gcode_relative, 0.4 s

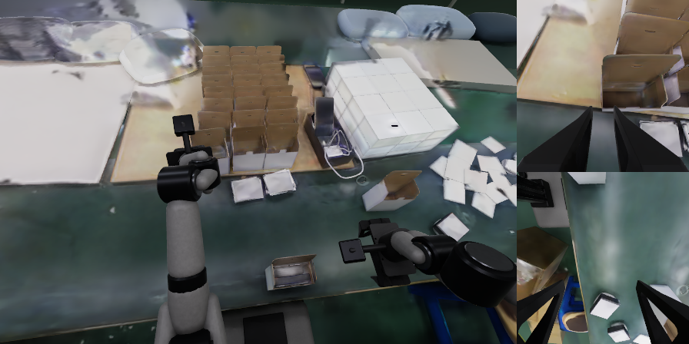R 299 -186 158, -1 -1 -100, 100 -2 -1, 89. L 595 228 174, 71 9 -70, 13 -99 0, 25. Camera 246 141 694, 48 -14 -87, -11 -99 10

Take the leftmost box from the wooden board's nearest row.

T2 G91 G1 X8.6 Y2.8 Z-14.9 A-0.2 B2.7 C0.3 S25.7
